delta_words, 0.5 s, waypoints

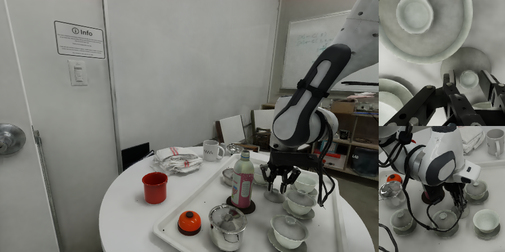R 327 395 592, 1 100 0, -99 1 17, 33. Camera 435, 0 26 97, 100 -2 0

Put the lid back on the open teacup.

R left 2 up 20 away 1 tipaway 0 close 33
